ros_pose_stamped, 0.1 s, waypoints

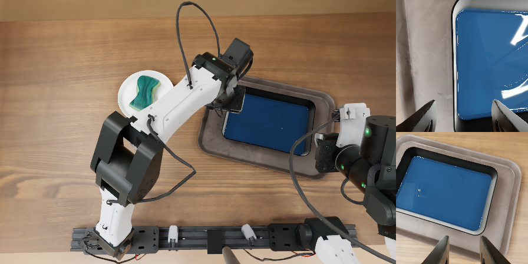R 216 -241 244, 63 2 -78, 3 -100 0, 26. L 362 -52 104, 12 -23 -97, -26 -95 20, 47. Camera 62 33 790, 30 1 -95, -2 -100 -1
right_pose: {position: {x: 0.2159, y: -0.2413, z: 0.2441}, orientation: {x: -0.942, y: -0.014, z: -0.335, w: 0.004}}
right_gripper: {position: 0.0260}
left_pose: {position: {x: 0.3616, y: -0.0521, z: 0.1039}, orientation: {x: 0.984, y: -0.125, z: 0.073, w: 0.109}}
left_gripper: {position: 0.0470}

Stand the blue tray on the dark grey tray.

right_pose: {position: {x: 0.2158, y: -0.2409, z: 0.2445}, orientation: {x: -0.942, y: -0.011, z: -0.335, w: 0.003}}
right_gripper: {position: 0.0261}
left_pose: {position: {x: 0.2923, y: -0.0066, z: 0.1619}, orientation: {x: 0.982, y: -0.122, z: 0.084, w: 0.116}}
left_gripper: {position: 0.0471}
